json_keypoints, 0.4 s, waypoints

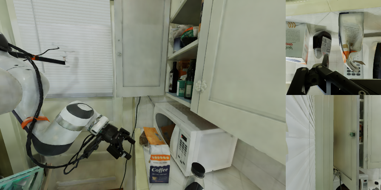R 405 46 150, 60 -56 -57, 67 74 -2, 84. Camera 218 -274 484, 58 79 -19, 81 -59 3
{"arm": {"points": [332.9, 113.7, 217.8, 369.9, 7.6, 150.9, 439.8, 84.5, 148.5]}}

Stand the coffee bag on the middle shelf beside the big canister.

{"arm": {"points": [347.1, 109.6, 210.5, 387.9, 0.8, 150.5, 458.4, 77.2, 150.1]}}
